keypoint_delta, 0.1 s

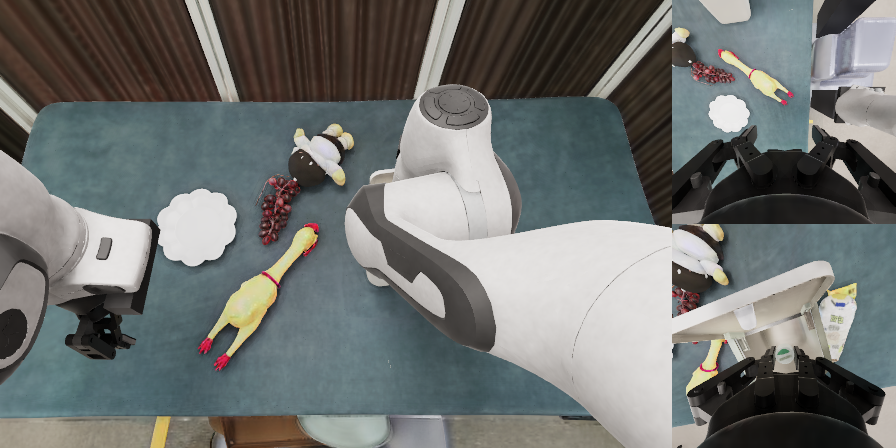R 117 680 281, 1 100 0, 98 -1 -22, 28. L -263 543 123, 2 100 -5, -2 -5 -100, 85. Camera 843, -1 92 40, 100 1 0

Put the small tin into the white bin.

R500502499525500493472500505
